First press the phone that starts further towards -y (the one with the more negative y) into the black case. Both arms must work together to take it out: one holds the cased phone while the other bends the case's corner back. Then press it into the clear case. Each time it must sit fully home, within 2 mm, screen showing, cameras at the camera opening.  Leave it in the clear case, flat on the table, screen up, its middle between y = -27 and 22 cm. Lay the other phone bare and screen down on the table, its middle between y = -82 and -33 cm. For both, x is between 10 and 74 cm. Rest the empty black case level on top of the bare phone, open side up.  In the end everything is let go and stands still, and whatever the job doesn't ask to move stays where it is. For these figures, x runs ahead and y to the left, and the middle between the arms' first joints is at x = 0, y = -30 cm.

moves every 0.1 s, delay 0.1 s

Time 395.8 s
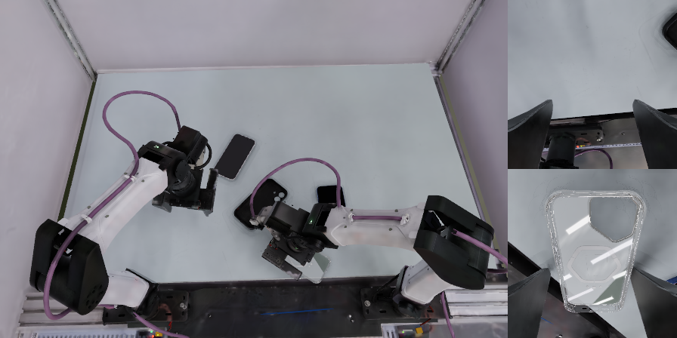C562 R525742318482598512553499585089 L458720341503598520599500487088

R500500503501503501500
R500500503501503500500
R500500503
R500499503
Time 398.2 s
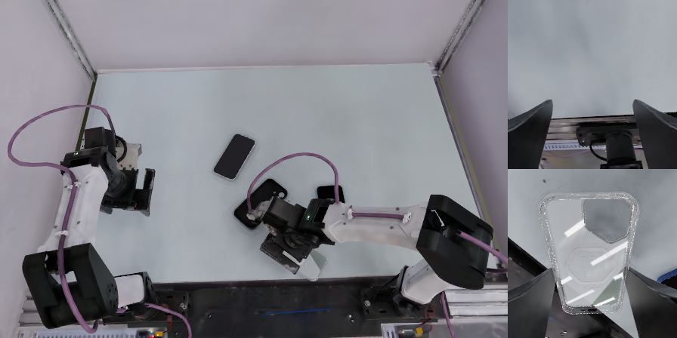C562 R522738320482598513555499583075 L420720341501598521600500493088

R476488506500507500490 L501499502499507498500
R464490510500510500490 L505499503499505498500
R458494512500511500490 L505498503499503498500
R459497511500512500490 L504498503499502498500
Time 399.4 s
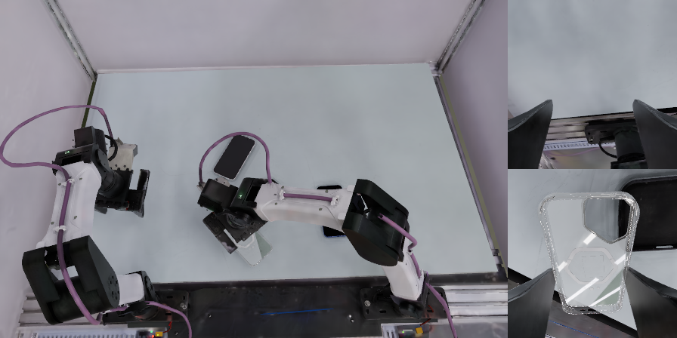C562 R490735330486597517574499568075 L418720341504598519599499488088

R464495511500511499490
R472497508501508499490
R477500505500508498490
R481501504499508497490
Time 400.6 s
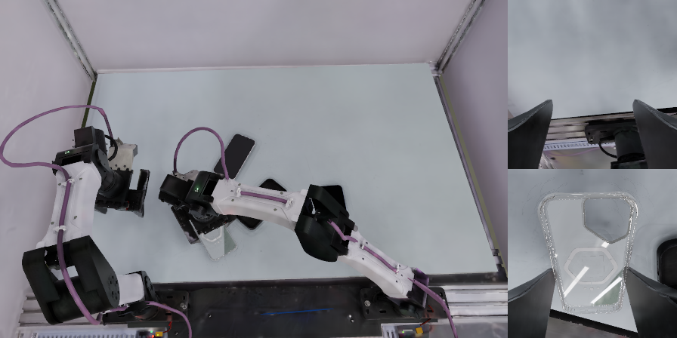C562 R469740336491598519585497552075 L418720341504598519599499488088

R499505500
R498507500
R499508500
R501508499
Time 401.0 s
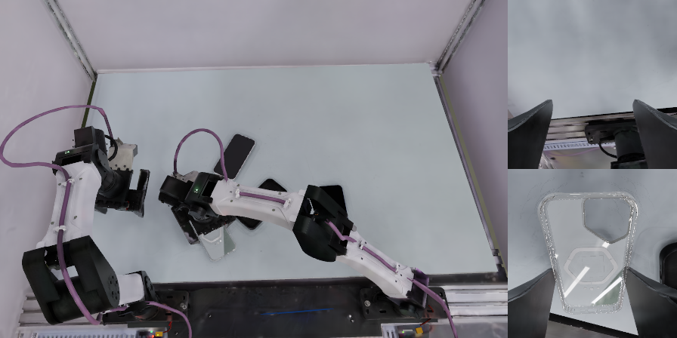C562 R468741337490598520585498552075 L418720341504598519599499488088

R502508498
R503507498
R503506498
R503506498
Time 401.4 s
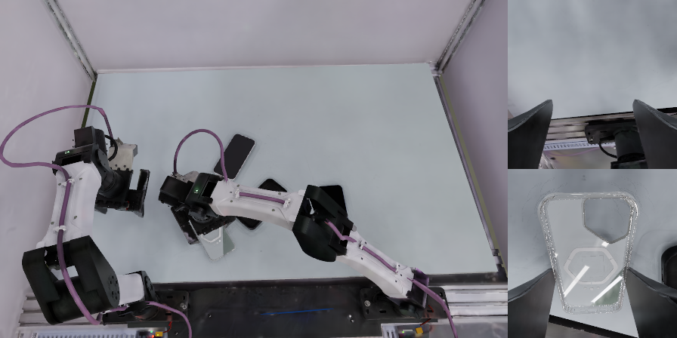C562 R468741337490598520585498552075 L418720341504598519599499488088

R503505498
R501502499500500499514
R501500499500500500514
R501501499500500500513
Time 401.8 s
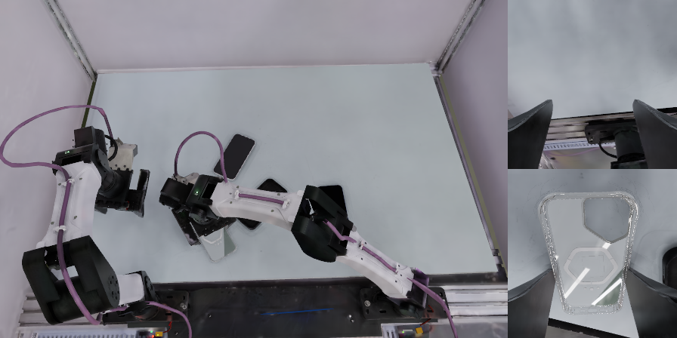C562 R469743336491598520585497552086 L418720341504598519599499488088

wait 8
R501491500
R501483500
R504468502
R508452503500501501500
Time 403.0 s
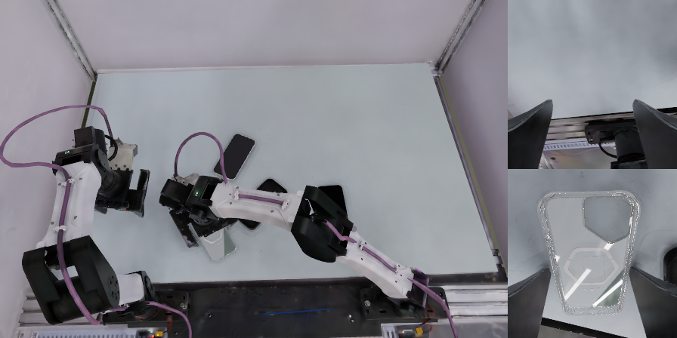C562 R470743336492598520585496552088 L418720341504598519599499488088

R520453508499503501500
R533459512498505501500
R545465515496507501500
R536472515497506501500
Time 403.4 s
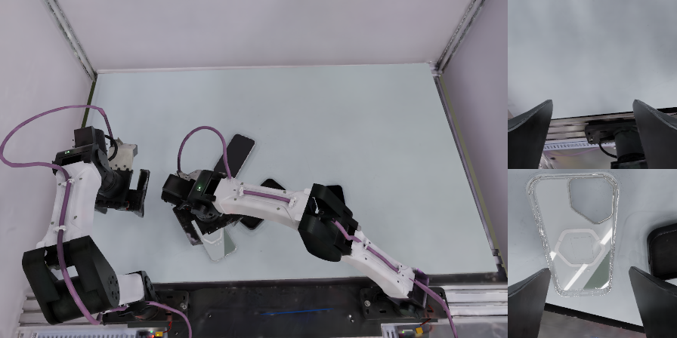C562 R477736337496598518587494549088 L418720341504598519599499488088

R532477515496506503500
R530483512496505504500
R540486509494505503500
R529483509495504504500
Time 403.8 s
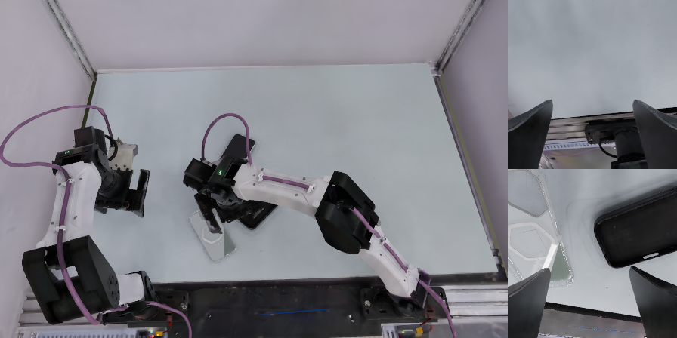C562 R488735341500599516590493543088 L418720341504598519599499488088

R527479514496504506500
R527480514497504507500
R537484511495504505500
R528484509496503505500
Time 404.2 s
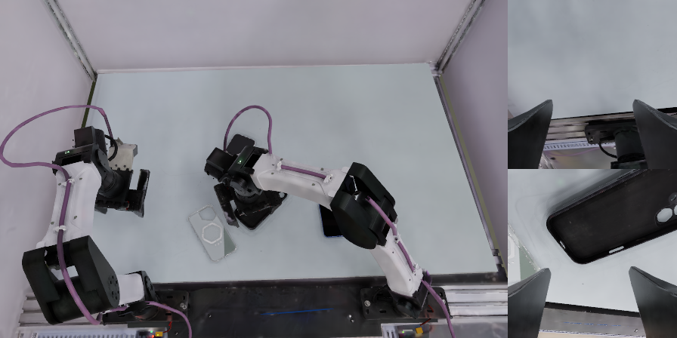C562 R501734344502599512593493536088 L418720341504598519599499488088

R527483512496503505500
R528484511496503505500
R537486510495504504500
R530486509496503504500
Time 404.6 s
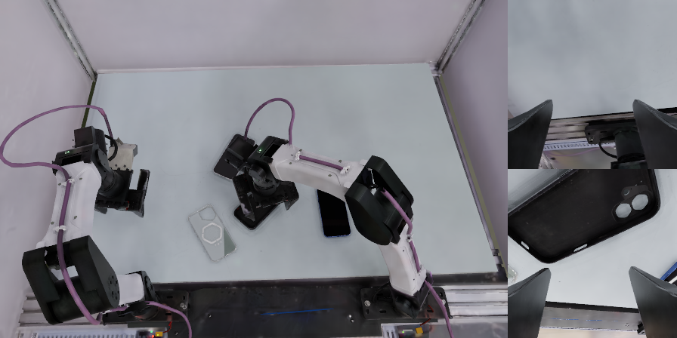C562 R509734348503600509595494531088 L418720341504598519599499488088

R531485511496503505500
R530486510496502505500
R538487509495503504500
R530487508496503504500
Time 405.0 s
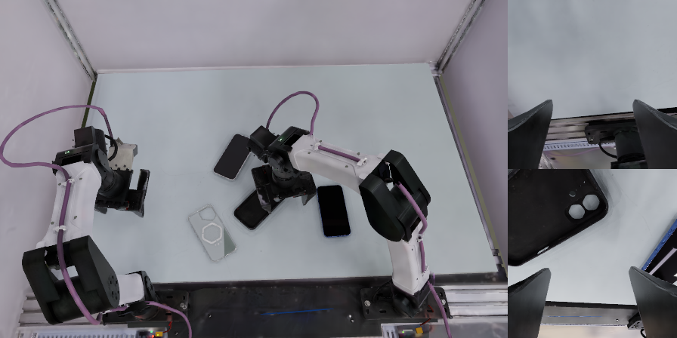C562 R521733352504600505597495525088 L418720341504598519599499488088

R531486509496503504500
R532487507495502504500
R539488507494503503500
R533488505495502503500
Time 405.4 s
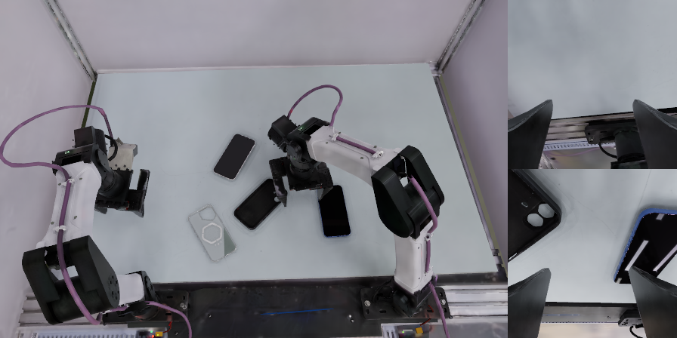C562 R531733356504600503598495518088 L418720341504598519599499488088

R532488505495502503500
R529489502495501503500
R528490501495501503500
R528490501495502503500
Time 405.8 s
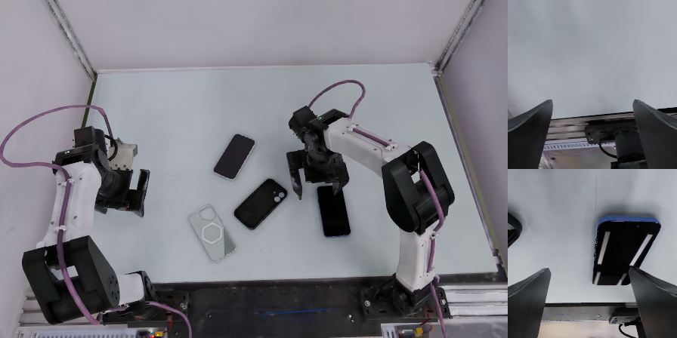C562 R542733360505600499599495512088 L418720341504598519599499488088

R522490500496501503500
R513493497496499504500
R507496495497498504500
R503499494497498504500
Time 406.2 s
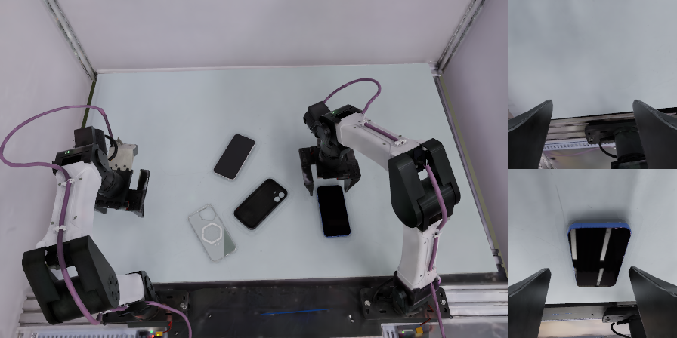C562 R548734362506600497599495510088 L418720341504598519599499488088

R502500496498499504500
R501500499499499504500
R501501501499500505500
R501502501499500505500
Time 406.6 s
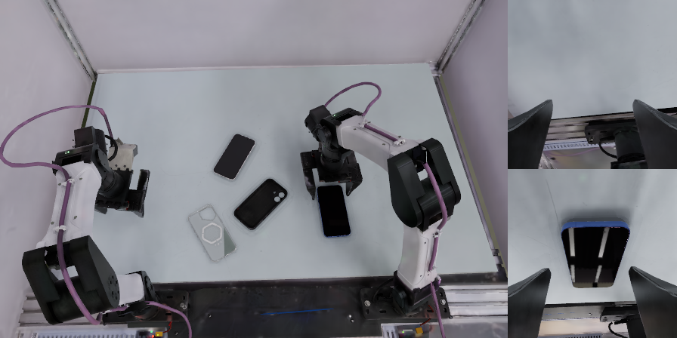C562 R549736360506600495599494510088 L418720341504598519599499488088

R500500500499499504500
R499498500499499504500
R498496500499499504500
R499496499498499504500
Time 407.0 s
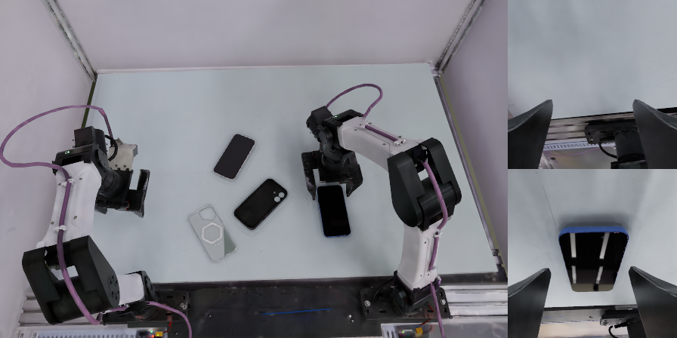C562 R549737361505600496599495510088 L418720341504598519599499488088

R499496498498499504500
R499496498498499504500
R499496498498499503500
R500496499
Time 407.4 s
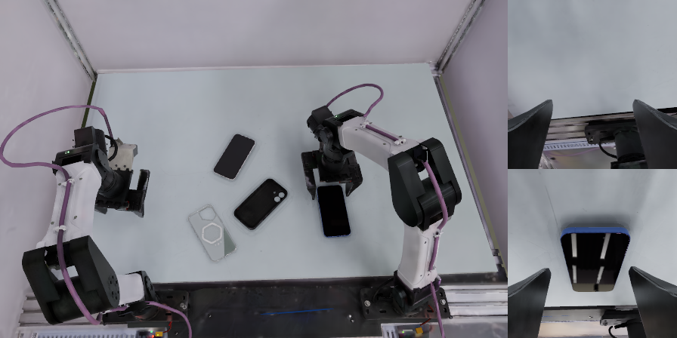C562 R549737361504600496599497510088 L418720341504598519599499488088

R499496499
R499497500
R500497500
R500497501
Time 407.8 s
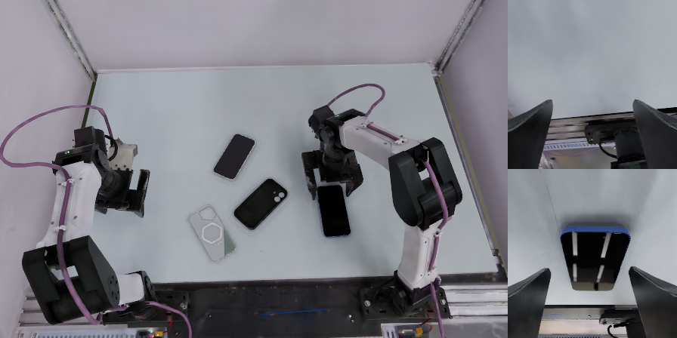C562 R549737360503600494599498511088 L418720341504598519599499488088

R500497501
R500497502
R499497503
R499497503
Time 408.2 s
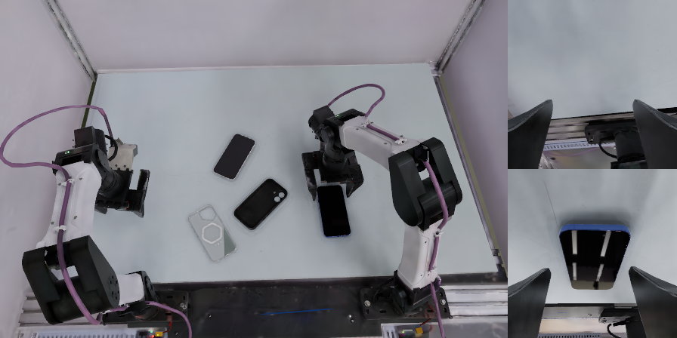C562 R549737360503600494599498511088 L418720341504598519599499488088

R499497503
R498498503
R499498502
R499498502
R499499501
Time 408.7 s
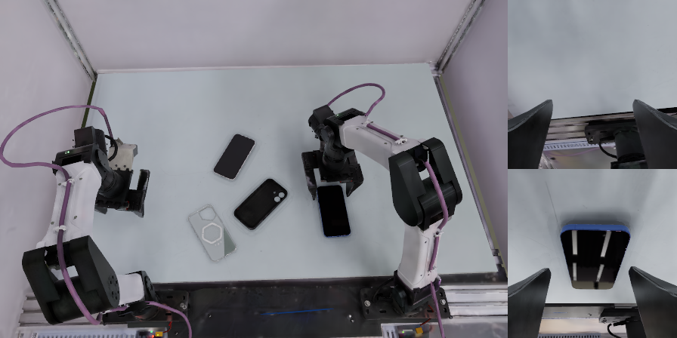C562 R549736360503600494599498511088 L418720341504598519599499488088

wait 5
R501506499
R501510498501501500500
R502513497
R503513496
R504514494500502500500
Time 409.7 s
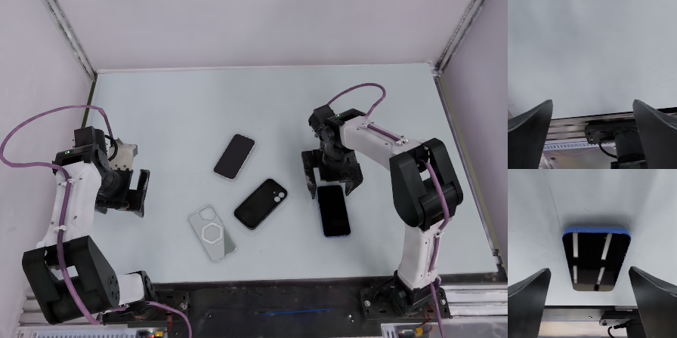C562 R549737361502600496599499511088 L418720341504598519599499488088

R504515494
R504516493
R504516494499503500500
R504515495500503500500
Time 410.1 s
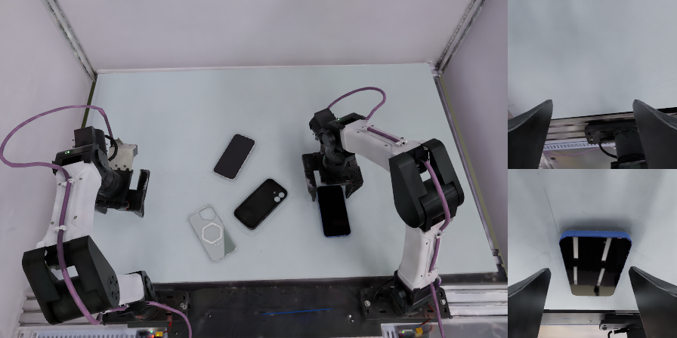C562 R549739360501600497599499511088 L418720341504598519599499488088

R504513495499503499500
R504510494499503499500
R503508495
R503508495
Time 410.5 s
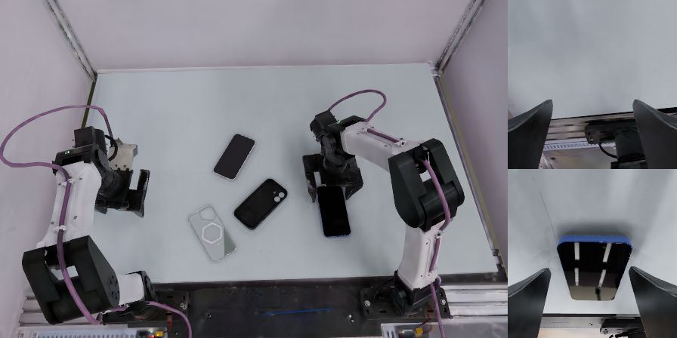C562 R550740360501600498600499510088 L418720341504598519599499488088

R503508494
R503508494
R503507494
R502504497
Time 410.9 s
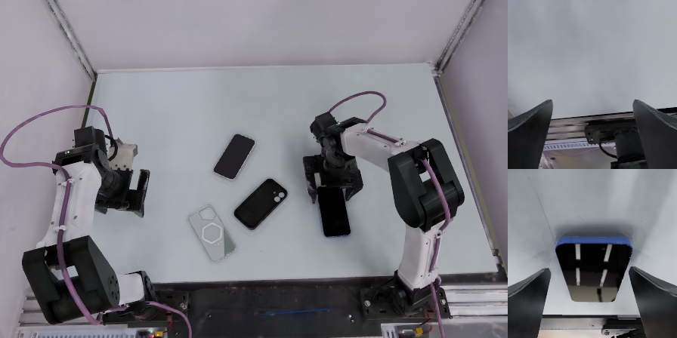C562 R550742359502600497600499509088 L418720341504598519599499488088

R501502499
hold
hold
R502501501
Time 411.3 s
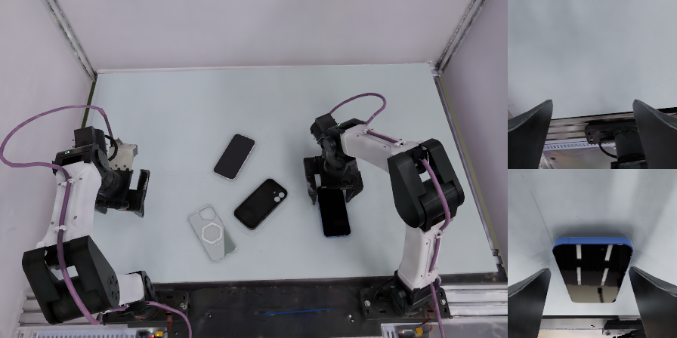C562 R550742359501600497600499508088 L418720341504598519599499488088

R502501502
R502501501
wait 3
R501502501
R501502501
R500502501
R501502500
R501502500
R500502501
R500502500
R501502500
R500502500
R500502500
hold
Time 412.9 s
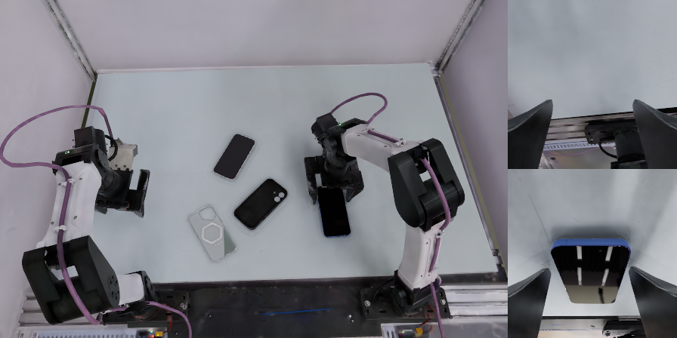C562 R551742359502600496600499507088 L418720341504598519599499488088

hold
hold
hold
hold
R500499501500500500470
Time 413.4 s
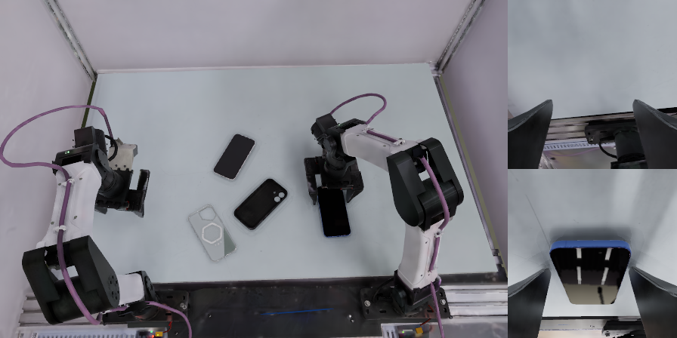C562 R551743359502600496600499508088 L418720341504598519599499488088

R500499501500500500470
R500499501500500500478
R500499501500500500487
R500499501500500500487
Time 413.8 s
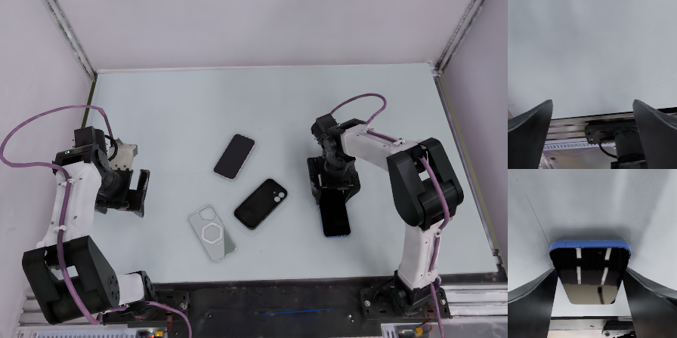C562 R551743359502600496600499508071 L418720341504598519599499488088

R500499501500500500487
R500489501
R500480501
R493466502501503500490
R488455499500507499490
R476460496500514498490
R466468493499521497490
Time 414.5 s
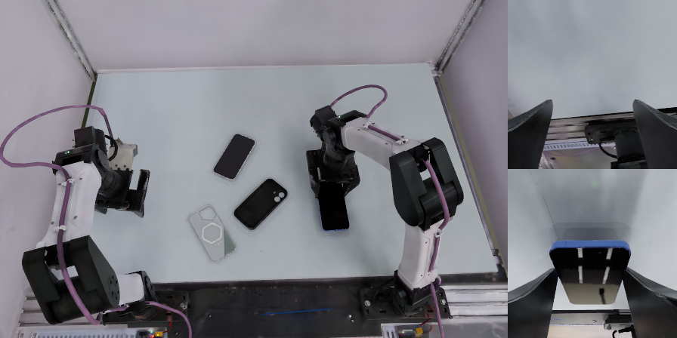C562 R548735363502600498600498504071 L418720341504598519599499488088

R458480489498526496490
R456488488497529495490
R458495490497532494490
R459496491497533494490
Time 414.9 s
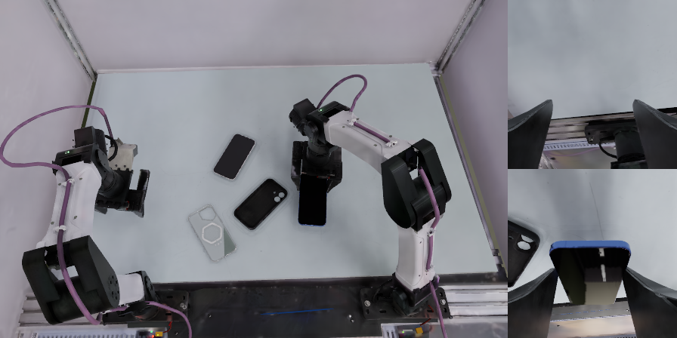C562 R534731362505600498599495484071 L418720341504598519599499488088

R459494493498533494490
R460492493498533494490
R473493493498525495490
R477493491498523495490
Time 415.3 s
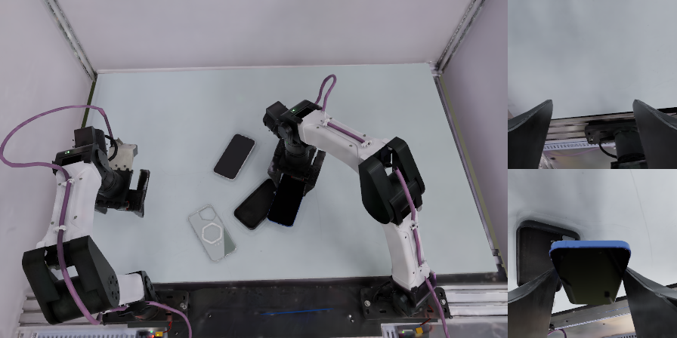C562 R521731363508600497591492459071 L418720341504598519599499488088

R482493490498521495490
R480493492498520495490
R483494492498517496490
R486496491498514496490
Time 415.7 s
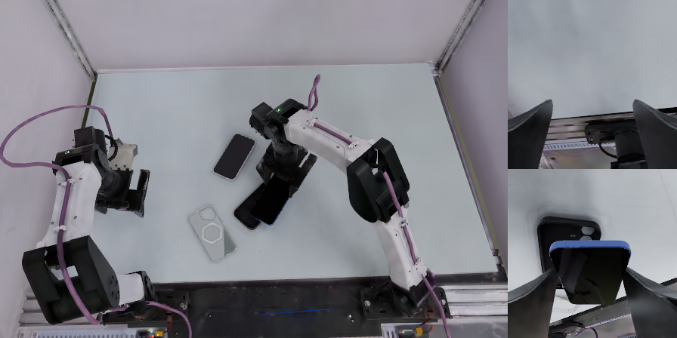C562 R514730363510599495583489445071 L418720341504598519599499488088

R490497490498512496490
R492497491498511496490
R492497492498510497490
R492498492498509497490
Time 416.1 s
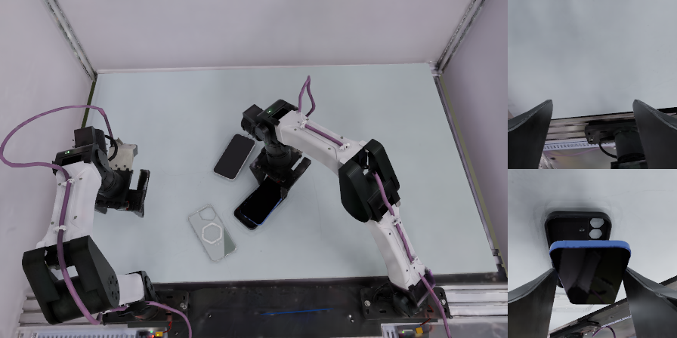C562 R512731362511599494578487438071 L418720341504598519599499488088

R492498492498508497490
R491497492499508497490
R494496492499506498490
R497495491499504498490
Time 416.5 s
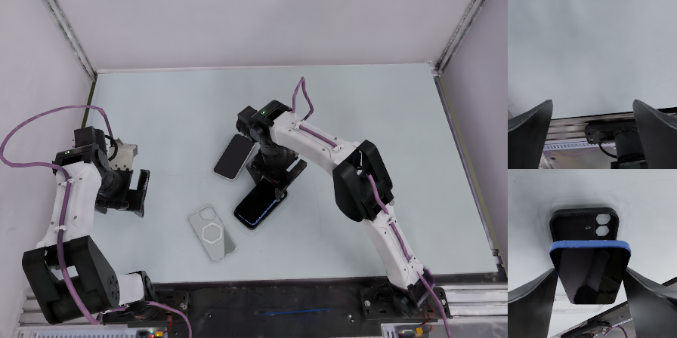C562 R508732362512599493573486433071 L418720341504598519599499488088

R500494492498503498490
R501494493498503498490
R501494493498502498490
R501495493
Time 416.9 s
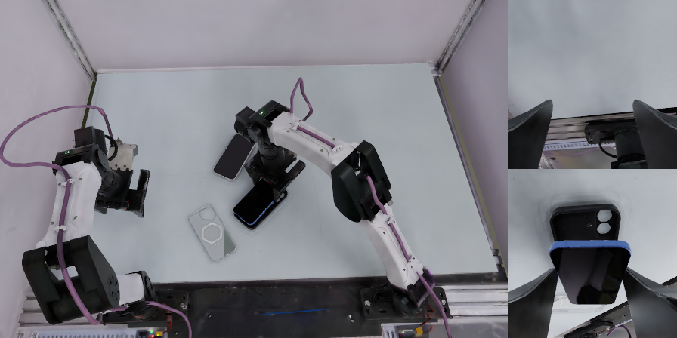C562 R508732362512599493572486432071 L418720341504598519599499488088

R501495493
R500497494
R499497496
R499498499
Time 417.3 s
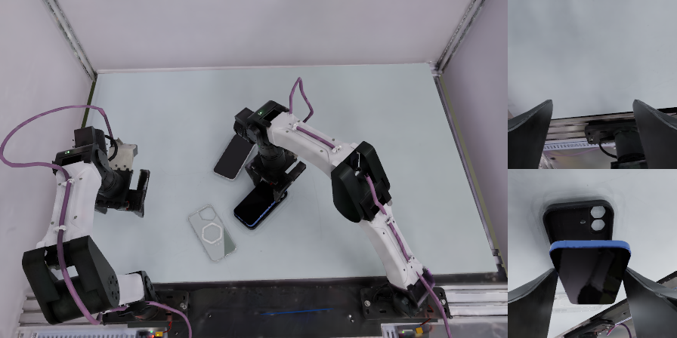C562 R509731360514599491571484432071 L418720341504598519599499488088

hold
hold
hold
hold
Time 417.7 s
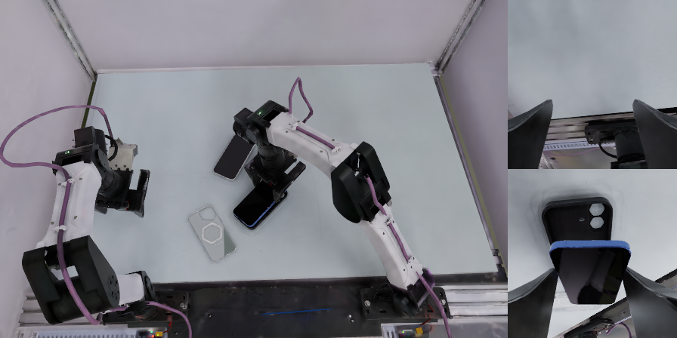C562 R508731360514599491571484431071 L418720341504598519599499488088

hold
R511503504501500499490
R521505508501500497490
R520505507501500497490
R526504510502500496490
R526502512503499497490
R526501510503499497490
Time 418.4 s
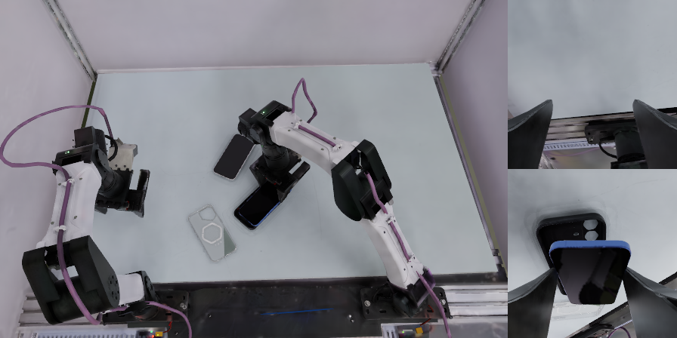C562 R514734362518598490569480431071 L418720341504598519599499488088

R520497508503498498490
R509495506504498500490
R501495504504498501490
R496496502504498501490
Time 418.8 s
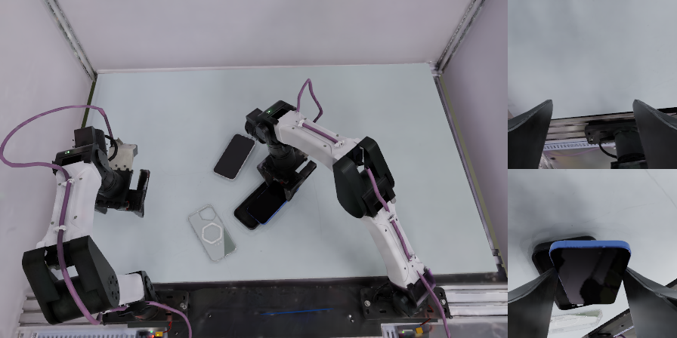C562 R517736363520597489568478430071 L418720341504598519599499488088

R498496502503498501490
R497497501503498501490
R494499501503498501490
R492500501503498501490
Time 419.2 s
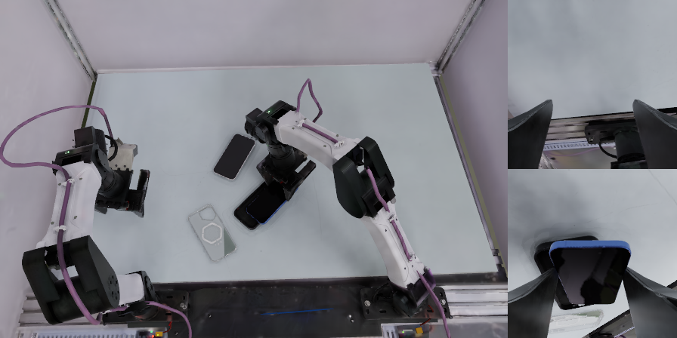C562 R516736363520597490569479430071 L418720341504598519599499488088

R491501501503498501490
R493501502503499501490
R495501504503500501490
R497501504
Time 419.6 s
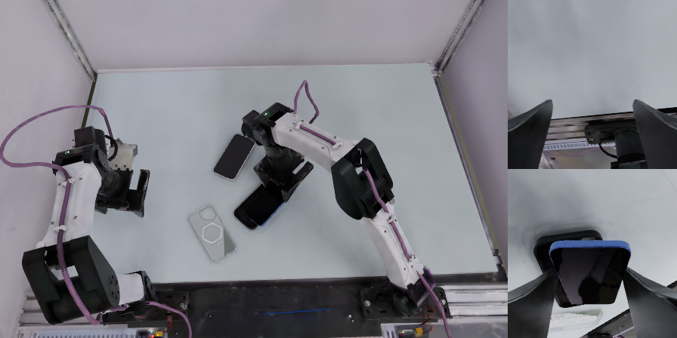C562 R515736362520598491570480431071 L418720341504598519599499488088

R498501504
R498501504
R498501504
R498501503
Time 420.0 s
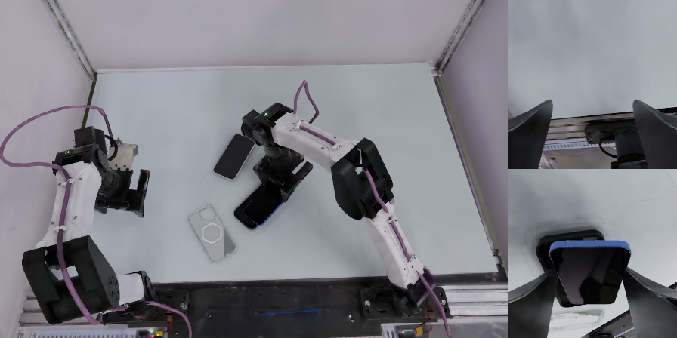C562 R514736363519598492570480431071 L418720341504598519599499488088

R499500502
hold
hold
hold
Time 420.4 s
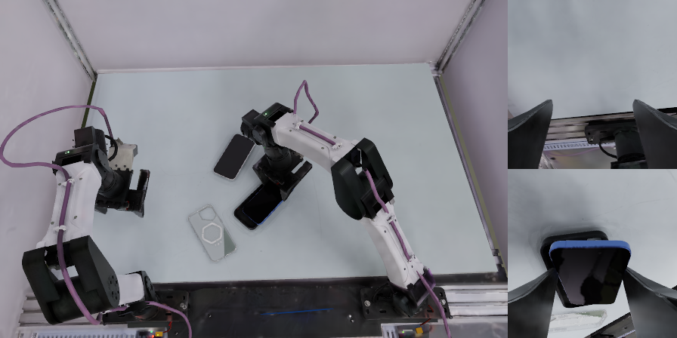C562 R514736364519598493570482431071 L418720341504598519599499488088

R498501499
R495503499
R494503499
R493505499
R492506499500500500490
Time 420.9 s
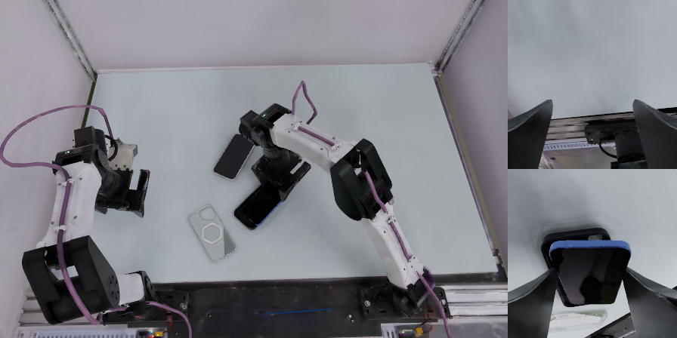C562 R513736363519598494570482431071 L418720341504598519599499488088

R493507499
R495506500
R497504501
R499503502
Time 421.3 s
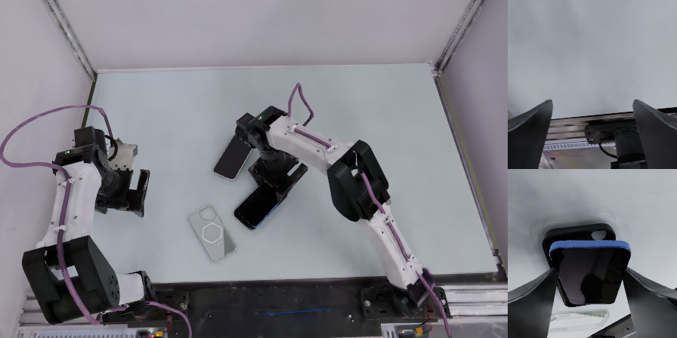C562 R511737362519598494570482431071 L418720341504598519599499488088

R499503502
R499503502
R500502502
R500502501
hold
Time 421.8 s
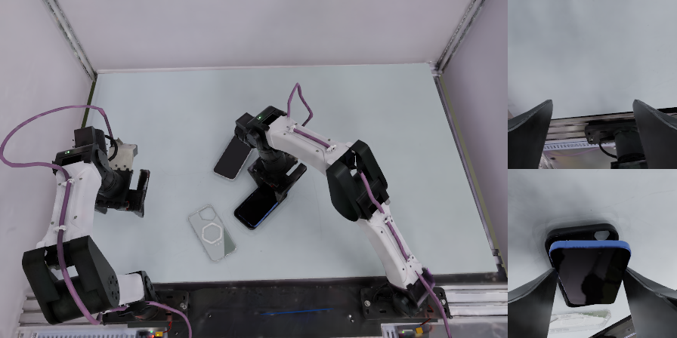C562 R511737363519598494570483431071 L418720341504598519599499488088

hold
R501501499
R501501499
R501501499
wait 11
R500500499
R498498498500500501490
R498498498
R499498499
hold
hold
R497499499
R495499498
R492499498
R488500497501500502490
R485500497
R483500496501500503490
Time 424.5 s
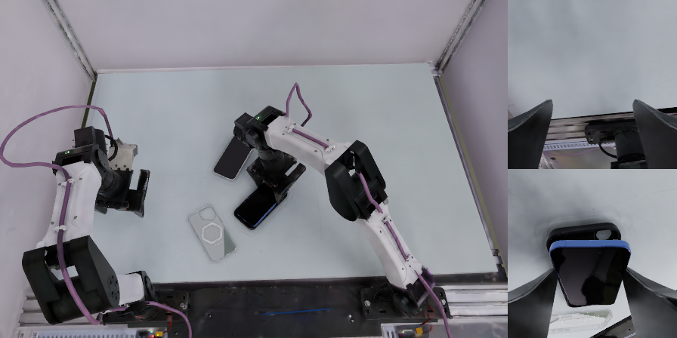C562 R510738362519598494570482431071 L418720341504598519599499488088

R481500497501500504490
R482500498501500504490
R483500498501500504490
R484500498501500504490
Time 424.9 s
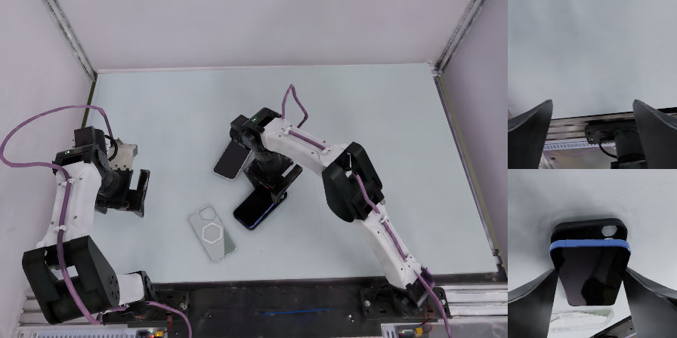C562 R508738362519598494570482431071 L418720341504598519599499488088

R485499498502501504490
R486499498502501504490
R487499499502500504490
R487499499501500504490
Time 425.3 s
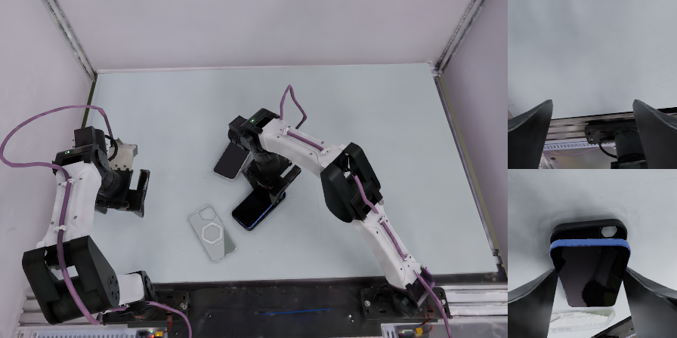C562 R507738362519598494570482431071 L418720341504598519599499488088

R489499500501500504490
R491498501501500504490
R495498502501500503514
R497498503501500502509
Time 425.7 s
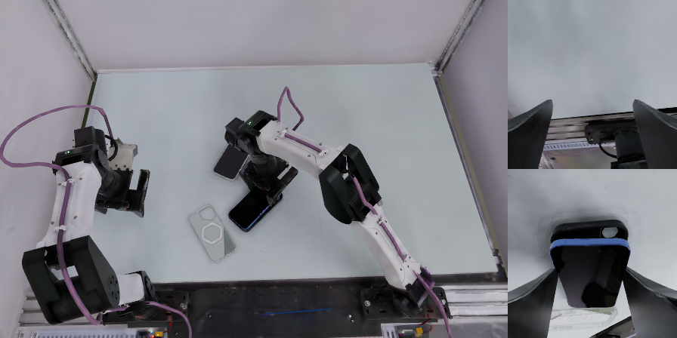C562 R505738361517598495571484431071 L418720341504598519599499488088

R500498502501500501508
R503498502
R505498501
R505498501
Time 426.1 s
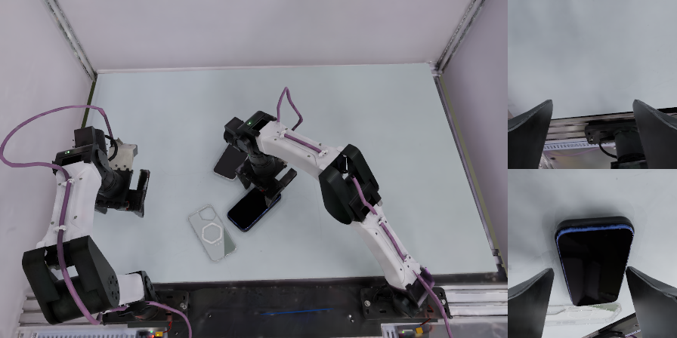C562 R503738361514599495571486431081 L418720341504598519599499488088

R505498501
R505490501
R505481500
R504481500
R504485500
R503494494500500502460
R500499489500500507460
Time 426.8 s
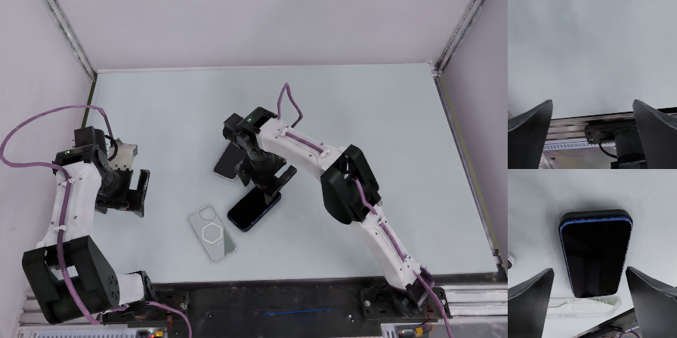C562 R502735362513599495571487431075 L418720341504598519599499488088

R497502485500500511461
R491500485501501516488
R486496494503501515492
R487495499503501511500
